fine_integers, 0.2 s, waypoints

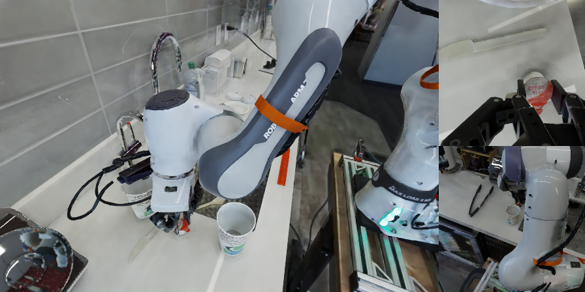R 500 296 204, -1 0 -100, -36 -93 1, 34. Camera 321 553 692, 27 -75 -61, -92 -38 6
50004,29638,20368,30853,-5672,-90,3444

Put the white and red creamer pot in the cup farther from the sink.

50557,29644,24915,30489,-7756,-330,2
